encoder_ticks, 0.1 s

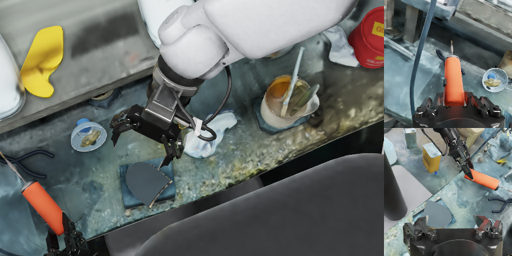R joints -120 -69 65 117 50 9 -25, 265 45 159, -26 48 -84, 70 69 17, 87. L joints 134 -72 -25 -134 -38 -7 -17, 216 241 63, 83 7 -56, 31 -88 36, 37. Camera 118 -4 1024, 18 -7 -98, -36 -93 0
680,1266,2790,3374,2622,2146,1761,87,3573,1234,1758,526,1614,1967,1851,37

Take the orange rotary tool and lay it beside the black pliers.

680,1266,2790,3374,2622,2146,1761,87,3581,1138,1792,523,1629,1952,1788,23
